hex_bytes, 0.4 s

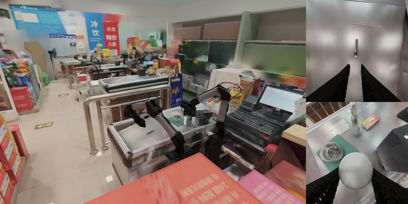R 350 709 1410, 3 74 67, 99 8 -14, 67. L -85 762 1299, 50 81 30, 54 -2 -84, 28. Camera 836, 0 37 93, 100 0 0

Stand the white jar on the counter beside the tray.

8017F37FE80B80580675F800800800800800800B23
